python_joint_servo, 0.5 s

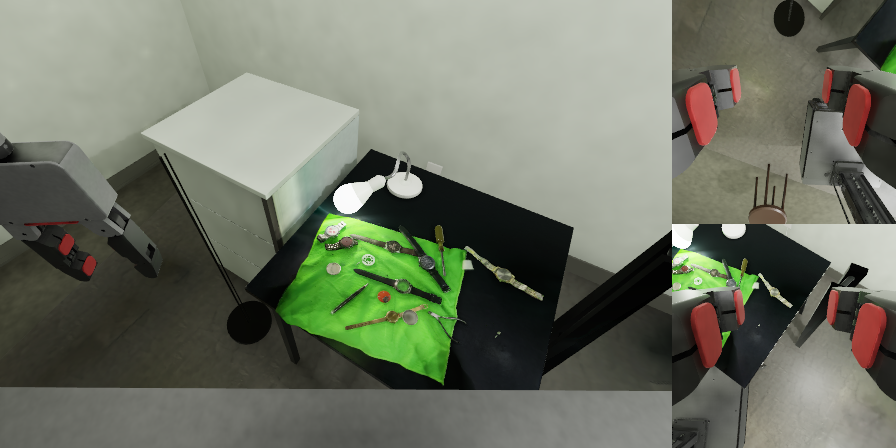R joints 111 18 125 113 -65 99 32, 338 -498 427, 58 1 -81, 1 -100 0, 106. L joints -149 -61 126 -113 -71 132 -66, 470 431 226, 4 -1 -100, 1 -100 1, 106. Torso joints 474. Base. Camera 136 0 760, 64 1 -77, 1 -100 -1
right.servo_j([1.931, 0.319, 2.179, 1.980, -1.139, 1.733, 0.564])
right.gripper.move(0.106)
left.servo_j([-2.598, -1.061, 2.199, -1.973, -1.247, 2.295, -1.151])
left.gripper.move(0.106)
torso.move(0.474)
base.move(0.000, 0.000, 0.000)

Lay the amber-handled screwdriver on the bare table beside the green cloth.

base.move(0.018, -0.015, 0.050)
